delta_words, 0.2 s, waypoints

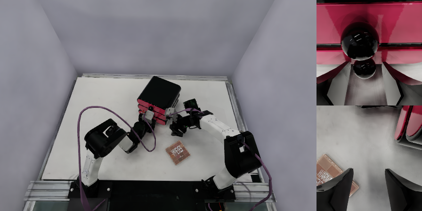R 109 861 403, -68 72 12, 21 4 98, 49. L -19 910 489, 43 25 87, 90 0 -44, 52. Camera 938, 2 84 55, 100 -3 0

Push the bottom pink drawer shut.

R right 0 tipaway 0 open 1 L right 2 up 6 away 4 tipaway 1 tipright 1 close 1
